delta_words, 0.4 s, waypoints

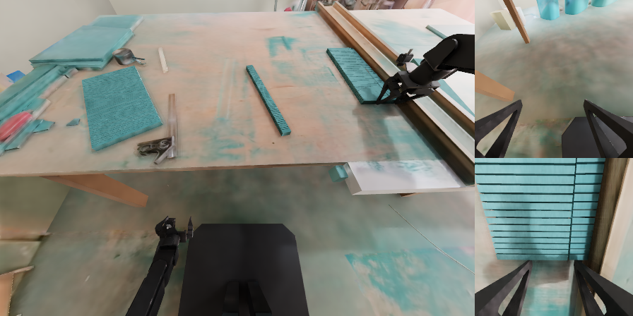R 538 341 429, -1 99 14, 100 1 3, 65. L -273 712 83, -8 53 84, 99 15 0, 100. Base. Camera 362, 0 87 50, 100 0 0

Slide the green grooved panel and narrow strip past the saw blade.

R close 1 L close 1 B520500500
